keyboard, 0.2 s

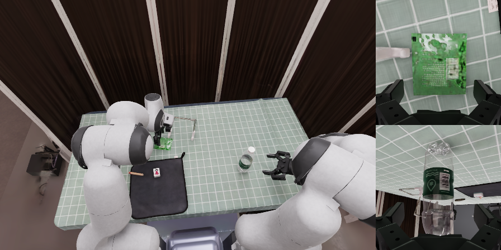R 364 955 432, -79 50 36, -42 -1 -91, 85. L -177 1047 638, -1 100 -8, -15 -8 -99, 85. Camera 1101, -1 82 57, 100 2 0

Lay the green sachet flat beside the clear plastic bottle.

R> x1 L> f5
